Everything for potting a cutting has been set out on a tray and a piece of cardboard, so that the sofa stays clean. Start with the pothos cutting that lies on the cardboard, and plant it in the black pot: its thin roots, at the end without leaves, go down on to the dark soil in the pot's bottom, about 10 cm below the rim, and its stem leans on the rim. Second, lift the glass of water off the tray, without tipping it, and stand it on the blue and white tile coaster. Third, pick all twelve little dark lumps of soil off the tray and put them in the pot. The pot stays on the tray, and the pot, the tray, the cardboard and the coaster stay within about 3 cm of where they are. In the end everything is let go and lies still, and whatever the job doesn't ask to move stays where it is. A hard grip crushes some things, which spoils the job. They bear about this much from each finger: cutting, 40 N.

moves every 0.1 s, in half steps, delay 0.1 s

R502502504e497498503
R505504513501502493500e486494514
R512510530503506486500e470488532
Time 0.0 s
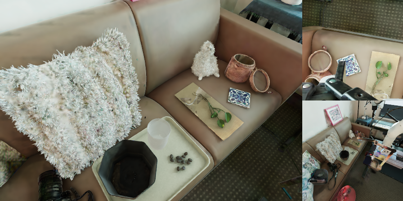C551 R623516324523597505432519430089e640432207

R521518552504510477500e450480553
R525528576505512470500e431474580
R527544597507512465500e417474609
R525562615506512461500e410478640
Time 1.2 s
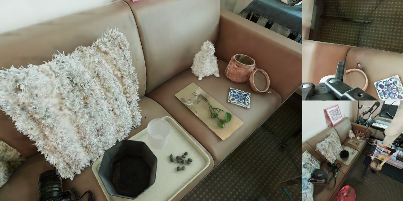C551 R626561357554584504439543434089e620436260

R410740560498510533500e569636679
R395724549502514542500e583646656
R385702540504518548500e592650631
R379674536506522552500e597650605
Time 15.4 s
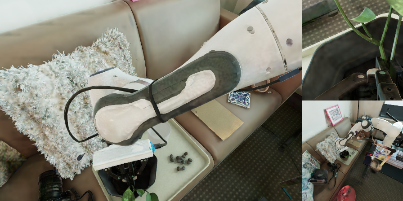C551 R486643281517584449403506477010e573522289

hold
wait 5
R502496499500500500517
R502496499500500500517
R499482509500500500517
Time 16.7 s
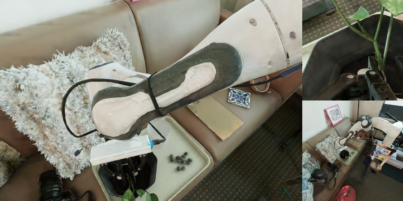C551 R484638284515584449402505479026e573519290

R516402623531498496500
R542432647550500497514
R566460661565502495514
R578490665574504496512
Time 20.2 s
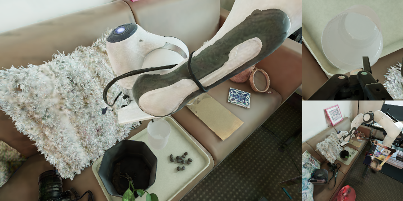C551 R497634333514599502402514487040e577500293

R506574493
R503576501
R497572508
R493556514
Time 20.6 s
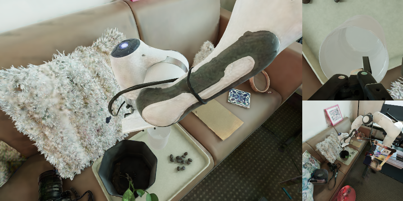C551 R499642330515599500402515486040e577505293

R489542515
R490526517505500502500
R490514517
R492506516
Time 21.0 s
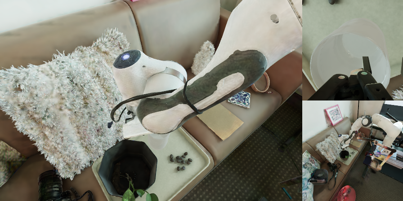C551 R499649330515599499402515487040e576511293

R493504516
R495502515
R496504512
R497504510
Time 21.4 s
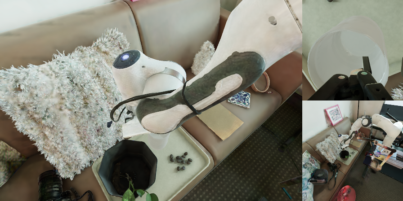C551 R498649331515599500402515487040e575511293

R498504505
hold
hold
hold
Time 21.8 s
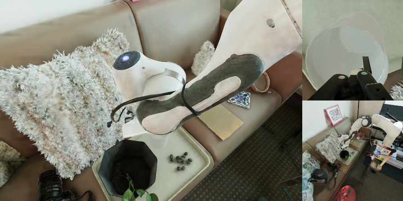C551 R498649332514599502402514487040e575512292

hold
hold
R500498500500500500460
R500498500500500500460
R500498500500500500463
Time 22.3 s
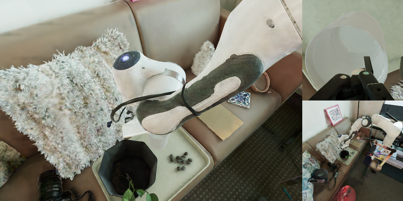C551 R498649332514599502402514487032e575512292

R500498500500500500474
R500500500500500500484
R500498500500500500494
R502498499500500500494
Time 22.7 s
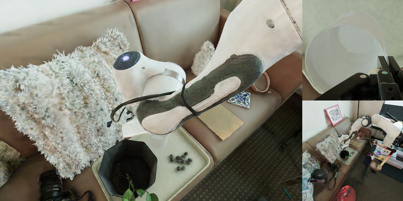C551 R498649332514599502402514487006e575511292

R502498499500500500495
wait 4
R502492499
R502484499
R502462499
R502440499
R510410504
R521382509
R557380524
R593388538
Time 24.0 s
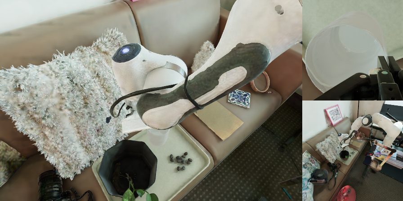C551 R498643334513599503402513487006e577507293

R631416551
R651440559
R659458563
R657468563
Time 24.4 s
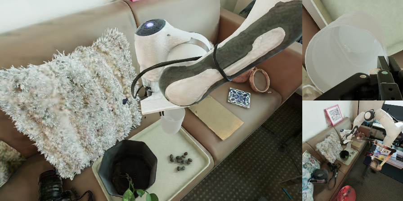C551 R514635344514599502402514489006e587496298

R654468565
R647466565
R644464567
R640462568
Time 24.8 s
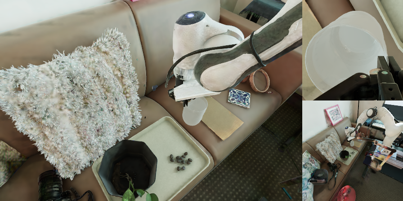C551 R537636356513599501402513489006e601493303

R641462570
R639464571
R640464573
R638466574
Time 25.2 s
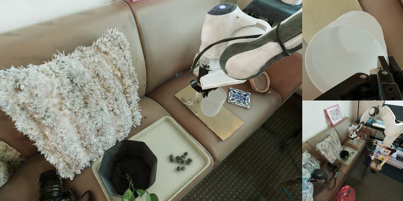C551 R557635366514599501402514489006e611491305

R639468575e581486502
R636468579e576492501
R633470584
R629472588
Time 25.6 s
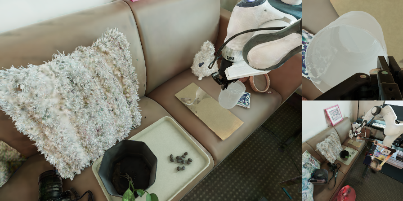C551 R579635377514599501402514488006e623491306

R616484584
R607496577
R582520564
R562538552
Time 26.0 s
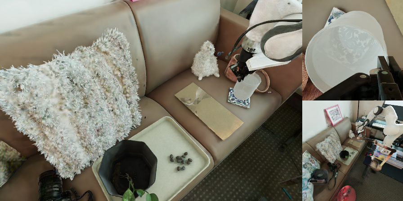C551 R602634390514599503402514487006e633494307

R535546538
R516548528
R502534521
R498520520
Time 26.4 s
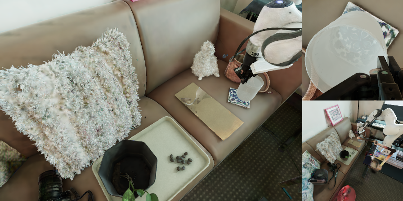C551 R609641393514599503402514487006e635501307

R496502521
R496490523
R498482520
R499480518
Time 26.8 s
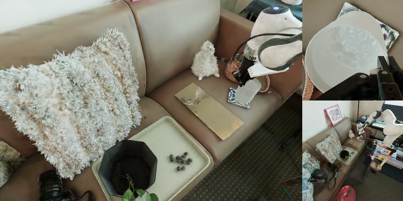C551 R608646393513599502402513487006e635506308

R500480515
R502482514
R500484511
R500488504
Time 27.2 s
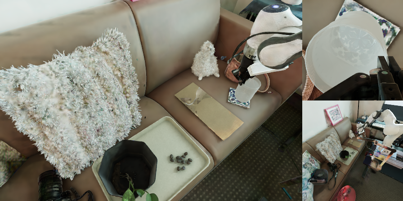C551 R609645395513599503402514487006e634506308

R498492501
R498494496
R500496496
R503496497
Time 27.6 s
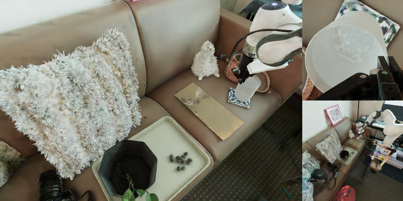C551 R608644396514599502402514487006e633506308

R501496497
R501496497
R501496497
R501496497
R501496497
R501498497
R500498496
R500500496
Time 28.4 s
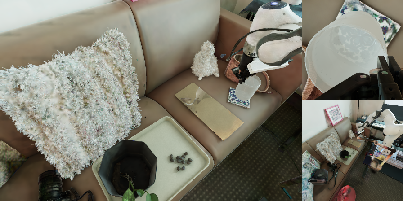C551 R608643396514599502402514487006e633506308

R500500496
R500508496
R500516496
R499520498
R500526500
R501530502
R501532502
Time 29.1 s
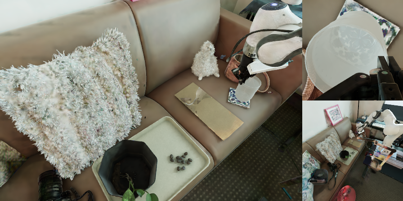C551 R608644395514599501402514487006e633506308

R500532506
R499530509
R501526513
R500522515
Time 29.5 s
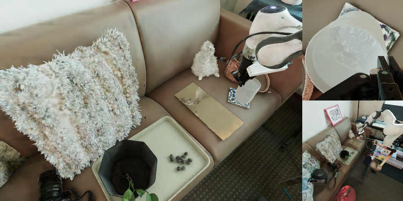C551 R608646393514599500402514487006e633507308

R500520517
R501520519
R500518517
R497516514
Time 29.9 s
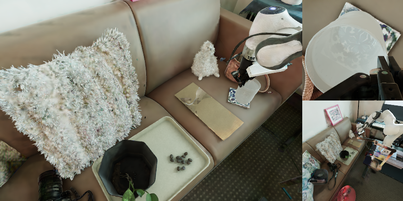C551 R609647394514599500402514487006e633508308

R496510510
R495504509
R498500505
hold
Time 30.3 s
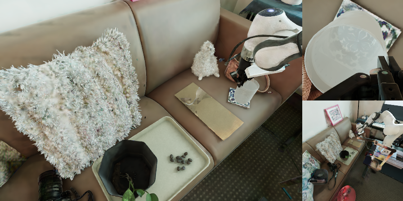C551 R608649395514599501402514487006e633510308

hold
hold
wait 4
R502500499500500500530
R502500499500500500530
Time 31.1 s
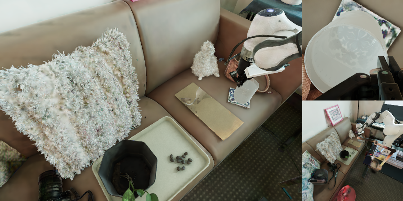C551 R608649395514599502402514487006e632510308

R504500498500500500528
R501504491497500499518
R498506486497500499508
R497506486
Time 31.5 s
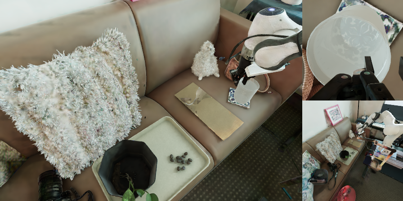C551 R609648397514599503402514487035e632510308

R497506486
R497504488
R499502492
R500500494
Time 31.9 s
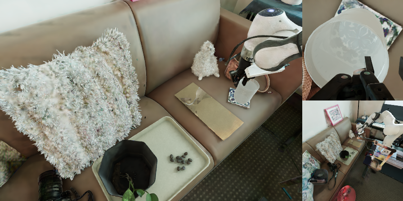C551 R608649396514599502402514487035e632510308

hold
hold
R499480498
R497460499
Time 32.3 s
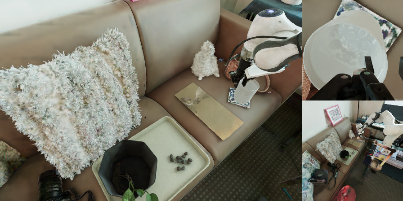C551 R608649395514599502402514487035e632510308

R486422493498498501500
R476386484498494501500
R442396437494470502500
R415418392493446503500
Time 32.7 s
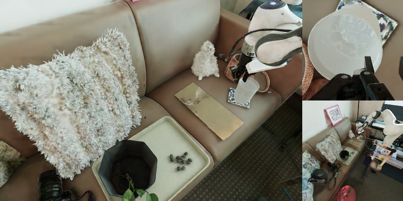C551 R606641396514599504402514485035e632504308

R393458349489426505500
R381484328490412506500
R376498324490408508500
R378500327490404508500
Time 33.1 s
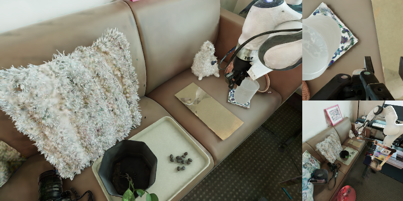C551 R590636378513599504413513452035e631491306

R377498334490404508500
R374494344492404507500
R372492349492404507500
R371492352494402507500
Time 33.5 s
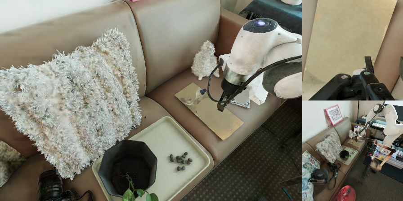C551 R573639354509600503440508420035e628487305

R370494354495402509500
R370496356493402509500e452500498
R374496366493408509500e452508500
R378498375493412509500
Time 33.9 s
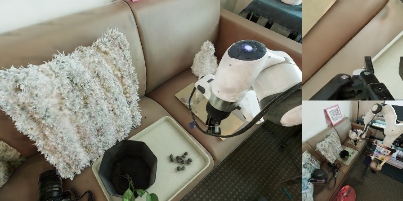C551 R553640327505600503491503400035e618485305

R393502397495426509500
R407506415494436507500
R432506444496454506500
R447506465497466503500
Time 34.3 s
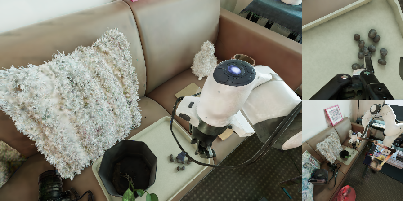C551 R538640309502600501527500404035e610486304

R465502488498480505500
R474500500500488504500
R480500508500492504500
R480500508500494504500
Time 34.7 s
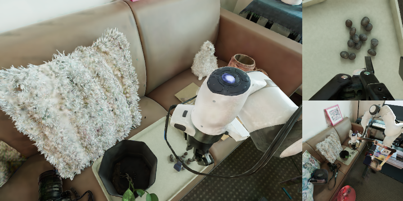C551 R536641305502600500536500407035e608487304

R480500508497496503500
R480500508
R480500508
R485500506
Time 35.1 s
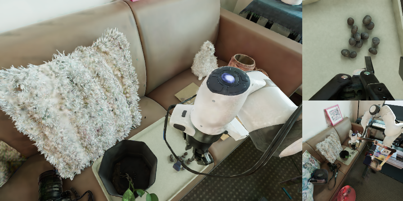C551 R534641306501600501538500407035e608488304

R493502503
hold
hold
hold
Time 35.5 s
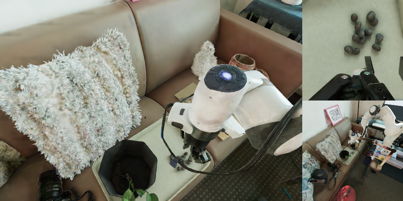C551 R533641307500600500538500408035e609489305

hold
hold
hold
hold
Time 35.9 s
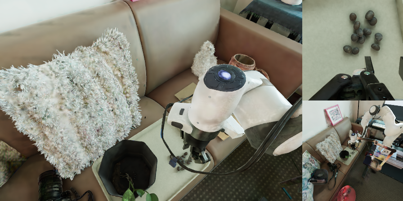C551 R533641306500600499538499407035e609490305

hold
R493512505502504499508
R487524510502510499508
R470558521502524499507
R453588528502538499500
R447602530502542499500
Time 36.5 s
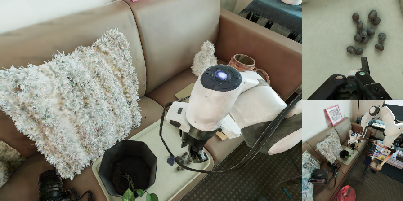C551 R531643308500600499533499405044e608493305

R447606528502540499500
R458588524502532499500
R470568521502524499500
R481544516503516501500
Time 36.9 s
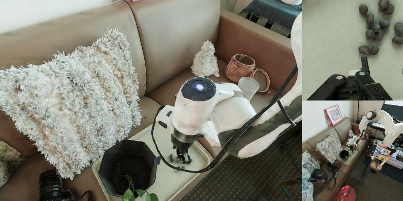C551 R525654311500600499517498402044e603504306

R491526515504510500500
R496516510504506500500
R497510508504506498500
R498508505504504498500
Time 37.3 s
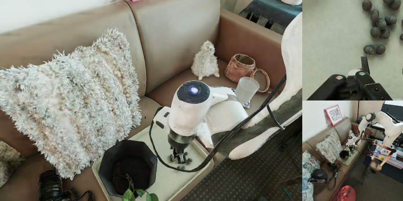C551 R523659312500600498512498401044e601509305

R500508504
R499508503
R499506503
hold
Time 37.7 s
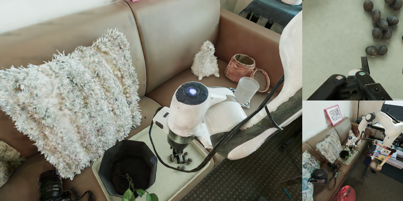C551 R523660313501600499511499401044e600509305

hold
hold
hold
hold
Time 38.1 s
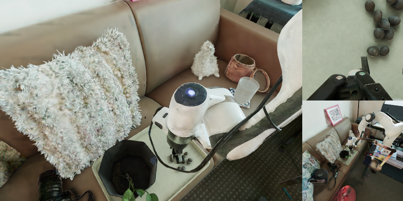C551 R523660313501600500511500401044e599509305

hold
hold
hold
hold
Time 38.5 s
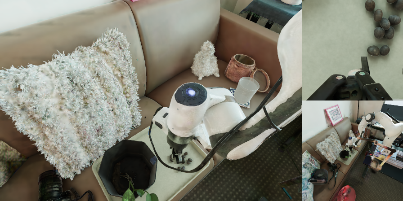C551 R523660313501600500511500401044e599509305

hold
R502512499
R502524499
R502544499500498500500
R498562501
R494566502
